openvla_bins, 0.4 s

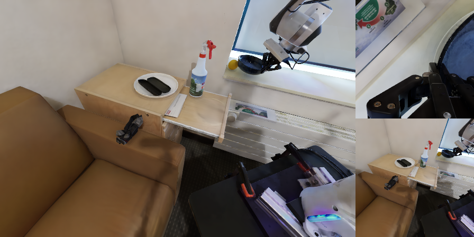R 512 -287 858, -20 44 87, -38 -86 35, 8. Camera 488, 6 -70 -71

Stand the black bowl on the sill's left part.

128 133 133 128 128 128 0
